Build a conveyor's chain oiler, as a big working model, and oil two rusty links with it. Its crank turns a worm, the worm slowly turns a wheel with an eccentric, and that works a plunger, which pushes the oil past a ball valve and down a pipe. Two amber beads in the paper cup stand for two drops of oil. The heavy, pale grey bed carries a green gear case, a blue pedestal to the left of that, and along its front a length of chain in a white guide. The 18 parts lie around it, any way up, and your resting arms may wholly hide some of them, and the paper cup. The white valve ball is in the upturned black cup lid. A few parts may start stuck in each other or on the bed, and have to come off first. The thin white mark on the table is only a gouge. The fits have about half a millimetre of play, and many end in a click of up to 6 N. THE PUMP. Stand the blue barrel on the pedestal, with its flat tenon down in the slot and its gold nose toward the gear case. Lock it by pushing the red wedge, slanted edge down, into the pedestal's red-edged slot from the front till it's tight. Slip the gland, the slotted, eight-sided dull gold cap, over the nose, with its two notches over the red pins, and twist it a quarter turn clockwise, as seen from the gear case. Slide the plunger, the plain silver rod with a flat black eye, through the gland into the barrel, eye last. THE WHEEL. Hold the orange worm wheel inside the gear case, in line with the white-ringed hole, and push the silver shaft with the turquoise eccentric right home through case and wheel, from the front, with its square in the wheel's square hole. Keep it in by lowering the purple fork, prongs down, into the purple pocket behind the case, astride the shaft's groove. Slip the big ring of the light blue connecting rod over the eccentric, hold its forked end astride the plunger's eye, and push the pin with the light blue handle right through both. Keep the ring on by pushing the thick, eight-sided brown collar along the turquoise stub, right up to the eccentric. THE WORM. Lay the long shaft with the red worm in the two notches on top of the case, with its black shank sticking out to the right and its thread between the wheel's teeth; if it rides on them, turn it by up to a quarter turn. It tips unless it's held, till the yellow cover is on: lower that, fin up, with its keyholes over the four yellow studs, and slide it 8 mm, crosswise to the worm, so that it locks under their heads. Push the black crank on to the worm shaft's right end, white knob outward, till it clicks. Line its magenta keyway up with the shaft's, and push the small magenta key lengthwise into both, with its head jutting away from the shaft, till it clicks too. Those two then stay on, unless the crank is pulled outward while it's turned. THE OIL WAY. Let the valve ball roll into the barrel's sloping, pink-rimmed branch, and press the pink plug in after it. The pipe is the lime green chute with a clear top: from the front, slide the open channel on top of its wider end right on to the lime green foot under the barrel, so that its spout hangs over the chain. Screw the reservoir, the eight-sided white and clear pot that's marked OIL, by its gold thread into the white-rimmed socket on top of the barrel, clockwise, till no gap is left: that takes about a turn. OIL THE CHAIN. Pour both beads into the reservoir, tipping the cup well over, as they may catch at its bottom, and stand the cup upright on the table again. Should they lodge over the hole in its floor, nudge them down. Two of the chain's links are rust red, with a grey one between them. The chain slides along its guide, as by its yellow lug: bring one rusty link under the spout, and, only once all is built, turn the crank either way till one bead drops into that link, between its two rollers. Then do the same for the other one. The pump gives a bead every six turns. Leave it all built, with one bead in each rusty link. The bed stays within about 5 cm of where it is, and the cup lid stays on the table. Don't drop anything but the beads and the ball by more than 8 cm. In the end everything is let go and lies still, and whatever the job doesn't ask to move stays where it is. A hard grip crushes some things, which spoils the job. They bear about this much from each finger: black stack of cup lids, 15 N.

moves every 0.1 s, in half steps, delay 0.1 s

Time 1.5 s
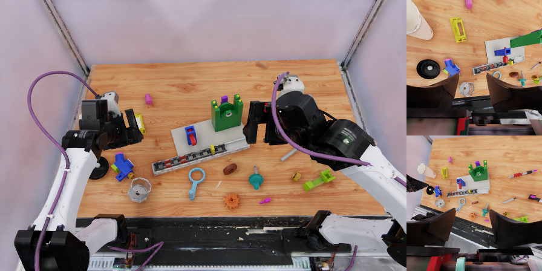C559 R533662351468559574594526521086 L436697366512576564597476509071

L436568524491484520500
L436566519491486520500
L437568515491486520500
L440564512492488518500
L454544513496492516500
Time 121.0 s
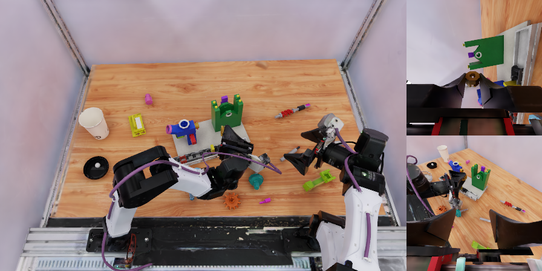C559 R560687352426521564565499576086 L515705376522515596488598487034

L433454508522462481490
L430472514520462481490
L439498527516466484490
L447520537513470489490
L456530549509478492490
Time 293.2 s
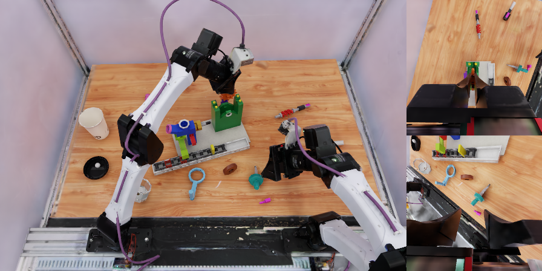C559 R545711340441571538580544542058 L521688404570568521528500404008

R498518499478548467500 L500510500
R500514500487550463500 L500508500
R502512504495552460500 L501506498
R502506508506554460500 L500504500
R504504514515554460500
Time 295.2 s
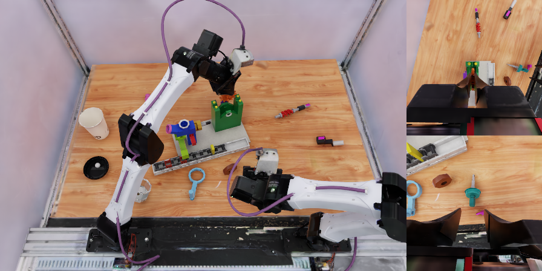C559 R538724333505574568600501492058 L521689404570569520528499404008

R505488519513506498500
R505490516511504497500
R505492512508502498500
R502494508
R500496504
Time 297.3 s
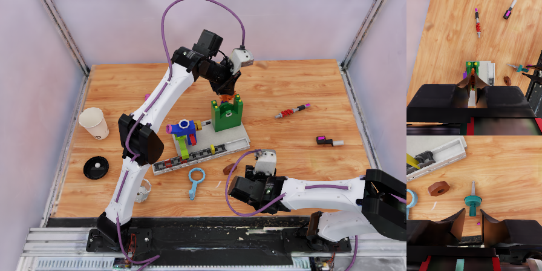C559 R538730338507568573599501489036 L521689404570569520528499404008

R499514502
R500510500
R501508498
R504510498
R504510498496498500465
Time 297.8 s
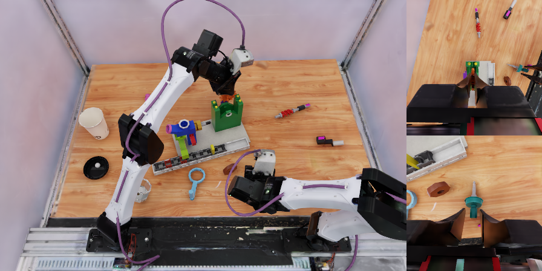C559 R537731339507568573599501489036 L520689404570569520528499404008

R502508497496498500465
R500506496496498500477
R498506495496500500485
R498504495496500500485
R498504495496500500485
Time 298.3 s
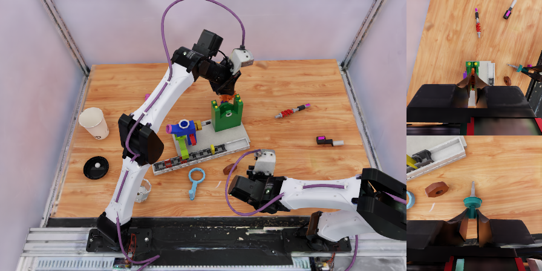C559 R538731339507568573599500490017 L520689404570569520528499404008

R498504495
R498504495
R498504495
R498504495
R500504496
R500504496
R500504496
R500504496
R500504496
R500504496
R500504496
R500504496
R500504496
R500478496
R500454496
R496420523507504513490
R489388556522510526490
R489362588537514537490
R489348602547514538490
R484380581540508527490
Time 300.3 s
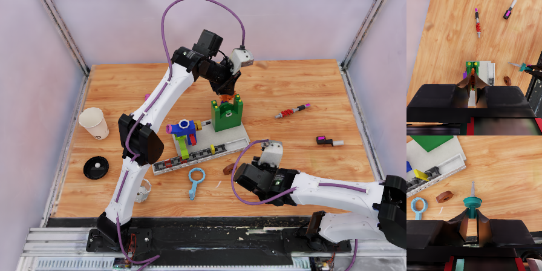C559 R539721344505567574598510485017 L520689404570569520528499404008

R483378587546504524490
R483372596553500523490
R484384585548502520490
R473400588551492515490
R458430582551482503490
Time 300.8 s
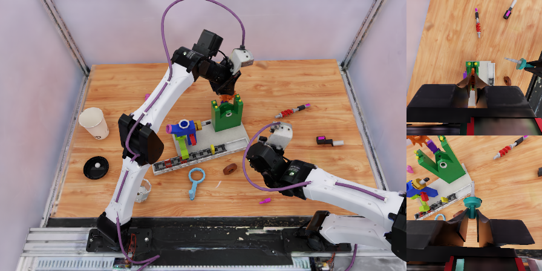C559 R539708357500553585596523486017 L520689404570569520528499404008

R445472572548470493490
R441504561541466484490
R447492541534472492490
R447482537535472495490
R453474535538472498490
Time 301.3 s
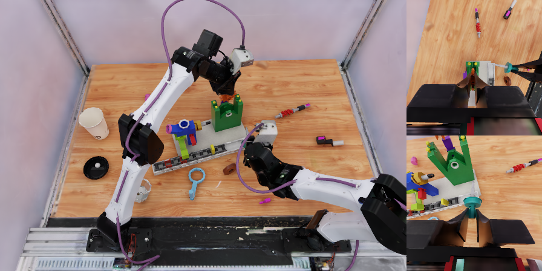C559 R532715365489543590599513506017 L521689404570569520528499404008

R458480529536476497490
R465482533532480495490
R467466539532484500490
R468456544532486504490
R473456540528490507490
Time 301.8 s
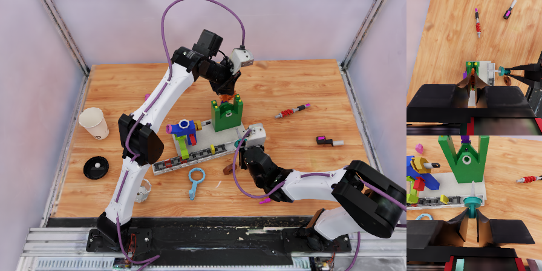C559 R528721368478537590597502523017 L521689404570569520528499404008

R477458533526492508490
R479458529524492507490
R481458526521494507490
R484458528520496509490
R486456529517500510490
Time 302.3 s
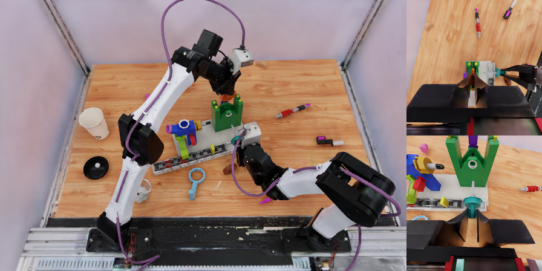C559 R525722372473533591596498529017 L521689404570569520528499404008

R487454527516502512490
R487452523516502512490
R485448522518502513490
R484446521517502514490
R485446522517502514490
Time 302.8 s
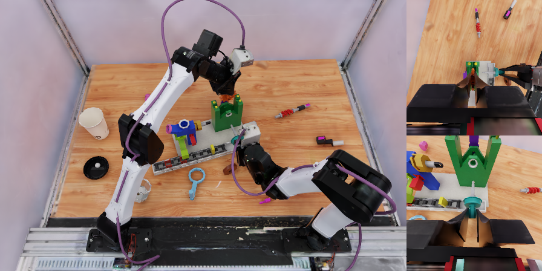C559 R525723373472533590595497530017 L521689404570569520528499404008

R485448522517504514490
R486450520515504513490
R488456516515504511490
R492466514509504508490
R497476510507504504490
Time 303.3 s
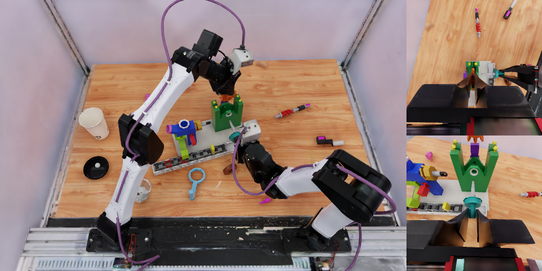C559 R524719375471527592595499530017 L521689404570569520528499404008

R500488504
R502496501
hold
hold
hold
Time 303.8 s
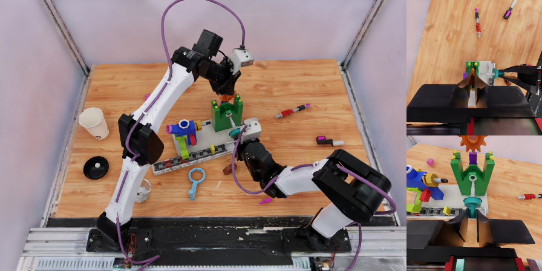C559 R524717376473524593596500528017 L521689404570569520528499404008

hold
L501512498501500503493
L501524498501498507493
L501538498501498507493
L500546500501498507493
L497544501
L498518503506498501493
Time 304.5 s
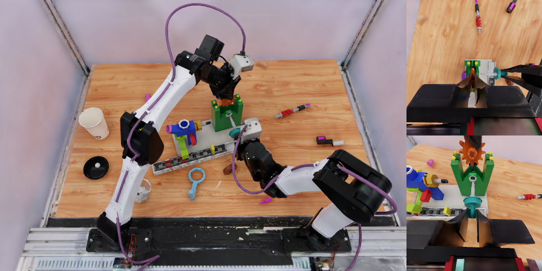C559 R524716376473524593596500528017 L520697404567572517529496404008

L500498504511498497493
L501478503514500496493
L502474501514500496493
L501472503514500496493
L498480499511498497493
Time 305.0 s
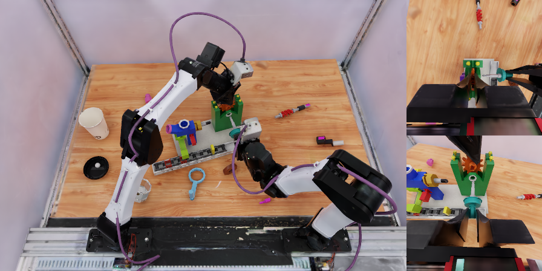C559 R524716376473524593596500528017 L520704405567572517529496404008

L497488498508498498493
L498486496508498498493
L498480499508498498493
L498474496508498498493
L498468496508498498493
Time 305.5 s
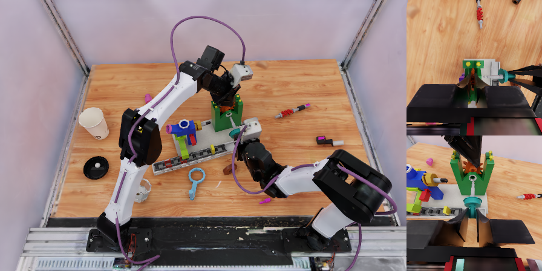C559 R524717376473525593596500528017 L520706405567572517529497404008

L498468496508498498493
L498468496508498498493
L497468498507498499493
L498478499
L500494500
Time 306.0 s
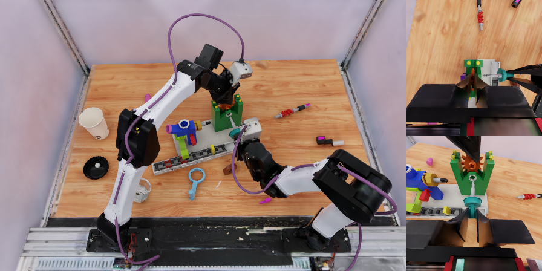C559 R524717376473525593596500528017 L520702405568570520529500404008

L501508498
L502510497
L504510498
L504510498
L502510497
L502510497
L502508497
L502508497
L501508498
L500508500
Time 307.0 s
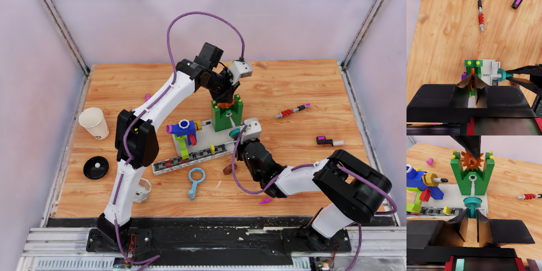C559 R524717376473525593596500528017 L520701405568570522530501404008

L500508500
L502506501
L502506501
L502504501
hold
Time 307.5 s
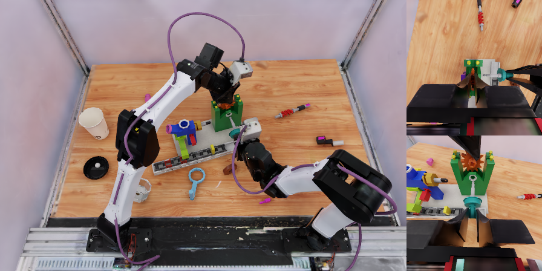C559 R524717376473525593596500528017 L520702405567571521529500404008

hold
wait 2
L498500499503502490493
L497504498504502481493
L497504498503502483493
L498482499504502484493
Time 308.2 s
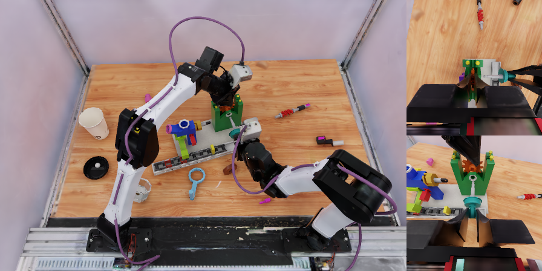C559 R524717376473525593596500528017 L520707404568571520529499404008

L506456497506502485493
L501456498505500487493
L499458497504500489493
L495460497504498489493
L498462496505500491493
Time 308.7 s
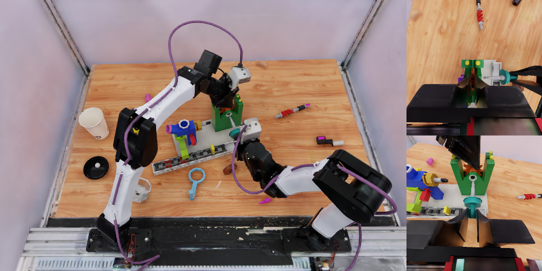C559 R524717376473525593596500528017 L520707404570568520528499404008

L498472495502500492493
L502488497
L501508498
L497520501
L496518502
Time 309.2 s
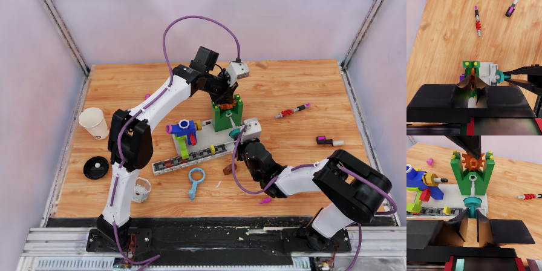C559 R524717376473525593596500528017 L521701403574564521528500404008

L498514503
L499512506
L499512506
L497512505
L498510503
L498512503
L499512506
L498514508
L498512508
L498508508
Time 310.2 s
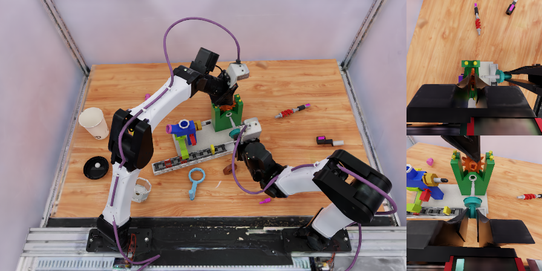C559 R524717376473525593596500528017 L520702403573565520528499404008

L499502506
L499498506
L500498504
L500498504
L500498504
L500498504
L500496504
L500496504
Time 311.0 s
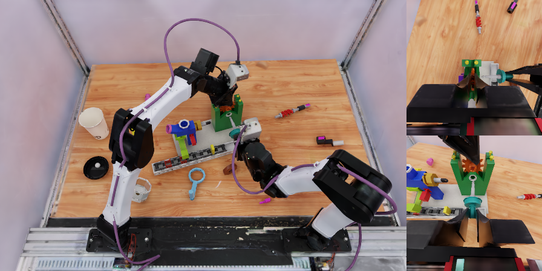C559 R524717376473525593596500528017 L520704404573565520528498404008

L500496504
L501496503
L502496501
hold
L504500498
L506502494
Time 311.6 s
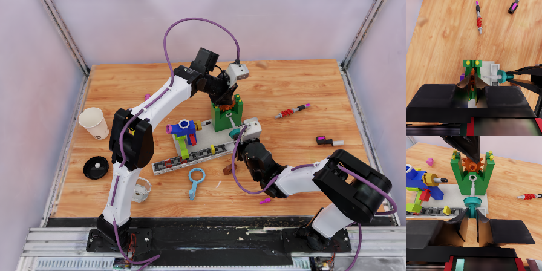C559 R524717376473525593596500528017 L520703404573565521529499404008

L506502494
L506502494
L504502493
L504504493
L501504494
L499504493
L499504493
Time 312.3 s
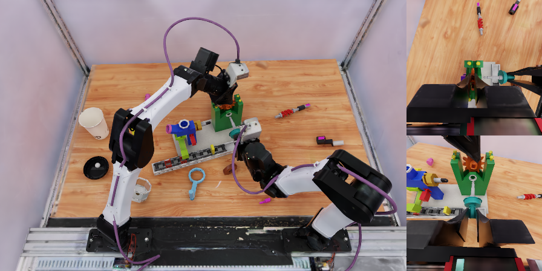C559 R524717376473525593596500528017 L520703405573565522529500404008

L498506492
L499502493
L498500495
L500498496
L500498496
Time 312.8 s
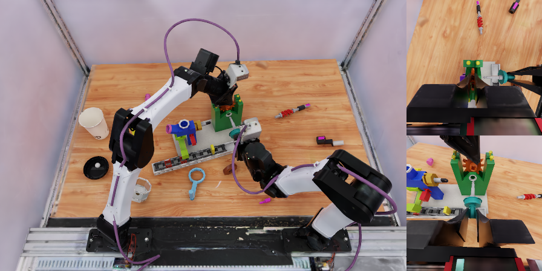C559 R524717376473525593596500528017 L520704405573565522529499404008

L499496497
L501492498
L501490498
L501494498
L501498498
L502502497
L502506497
L502506497
